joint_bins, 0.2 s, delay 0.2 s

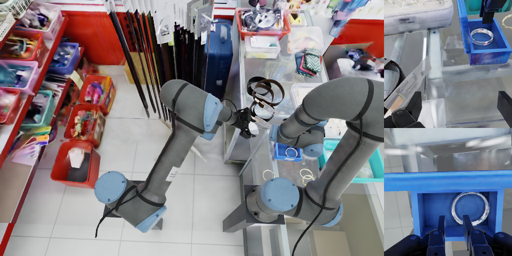R joints -103 -118 -142 -9 91 -10, 335 -519 98, 3 0 -100, -7 -100 0, 22. L joints -121 -151 -99 14 44 50, 423 -328 106, -4 -81 -58, -99 9 -6, 87. Camera -192 6 1241, 47 1 -88, 4 -100 0

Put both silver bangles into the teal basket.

128 127 128 130 128 127 67 128 129 127 128 128 128 255
